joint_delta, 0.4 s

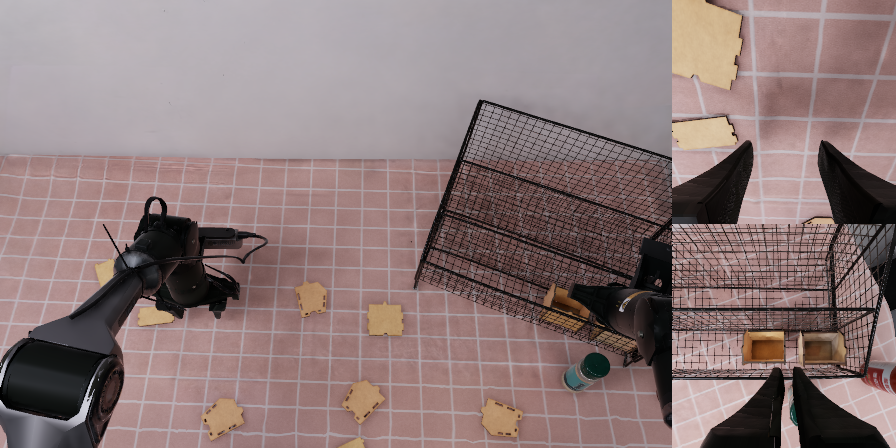R joints -11 73 -54 -9 48 17, 297 -365 186, 41 -17 -90, -38 -93 0, 9. L joints -12 114 -75 -4 59 -9, 345 221 34, -10 1 -100, -2 -100 -1, 52. Camera 18 8 939, 47 0 -88, 0 -100 1

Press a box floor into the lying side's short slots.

R500500500500500500499 L685564379503526492499
